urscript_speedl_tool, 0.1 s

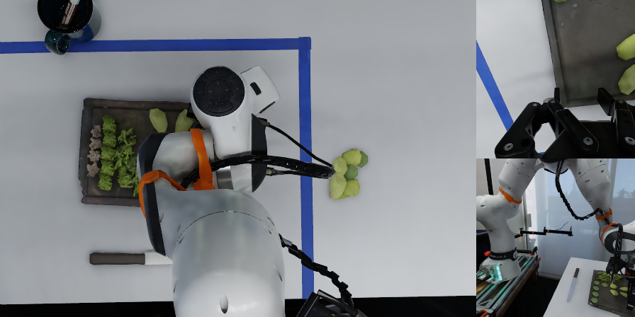R -16 1067 138, 2 100 0, -97 2 22, 59. Camera 1117, 0 100 7, 100 0 0

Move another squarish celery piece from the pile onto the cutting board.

speedl(in_tool([-0.006, -0.142, -0.003, -0.05, -0.01, 0.22]), a=5)
rq_move(86)
